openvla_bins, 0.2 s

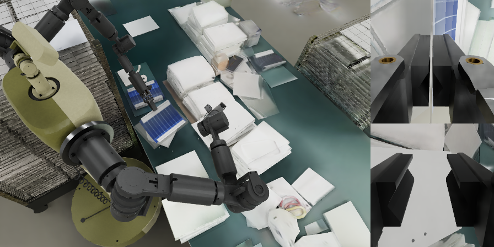R 163 -71 1192, 29 -27 92, 65 -65 -39, 25. L -167 -82 1271, 49 82 28, 45 3 -89, 2. Camera 1235, 0 -52 -85

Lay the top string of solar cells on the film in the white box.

128 128 128 128 128 128 90 125 131 141 128 128 128 3
